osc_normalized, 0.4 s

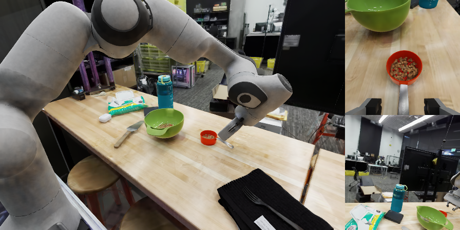R 582 -264 82, 4 57 -82, 100 -6 0, 46. Camera -32 -474 488, 70 55 -46, 60 -80 -4

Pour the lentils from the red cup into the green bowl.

[0.007, 0.065, -0.226, -0.003, -0.003, -0.028, -0.21]
